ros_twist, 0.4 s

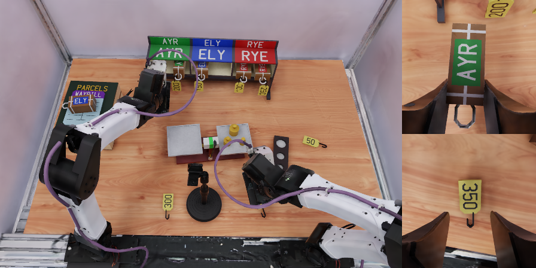R 154 -156 55, 40 10 -91, 26 -96 1, 52. L 452 170 113, 76 -4 -65, -7 -100 -2, 37. Camera -164 16 965, 50 1 -86, 2 -100 0

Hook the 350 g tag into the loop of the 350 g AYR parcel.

right_twist: {linear: {x: 0.000, y: 0.000, z: 0.000}, angular: {x: 0.00, y: 0.00, z: 0.00}}
right_gripper: {position: 0.053}
left_twist: {linear: {x: 0.015, y: 0.001, z: 0.018}, angular: {x: -0.01, y: -0.08, z: 0.02}}
left_gripper: {position: 0.023}
